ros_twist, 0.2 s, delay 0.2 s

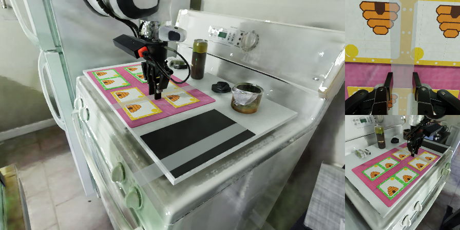R 549 99 71, 0 0 -100, 5 100 0, 34. Camera 242 -375 348, 53 66 -54, 79 -61 4

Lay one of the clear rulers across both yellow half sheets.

twist: {linear: {x: -0.012, y: -0.051, z: 0.071}, angular: {x: 0.00, y: 0.00, z: 0.00}}
gripper: {position: 0.060}
